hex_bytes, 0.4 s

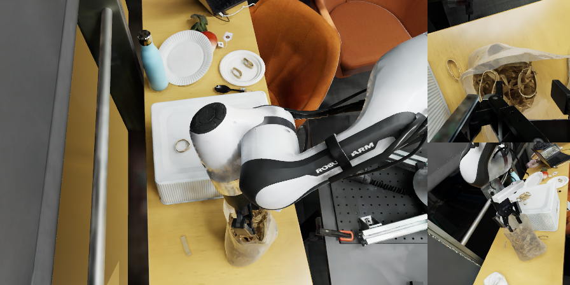R 94 781 193, 30 92 -27, -22 -20 -95, 60. Camera 1009, 0 89 45, 100 0 0

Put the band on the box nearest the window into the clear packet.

66E68D5B089D762700540
